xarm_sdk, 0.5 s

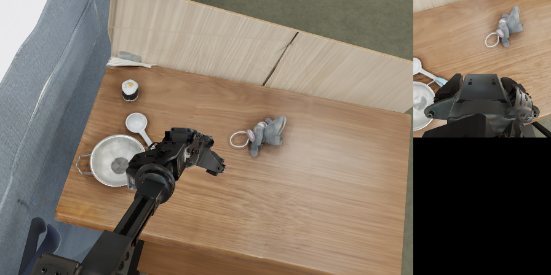R 316 -30 119, 40 -12 -91, -27 -96 1, 56. Camera 7 -114 883, 41 10 -91, 23 -97 0
arm.set_servo_cartesian([315.5, -29.7, 119.3, 179.5, -24.9, -15.4])
arm.set_gripper_position(850)

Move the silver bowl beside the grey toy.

arm.set_servo_cartesian([301.3, 14.8, 103.8, 186.6, -16.6, -24.2])
arm.set_gripper_position(554)
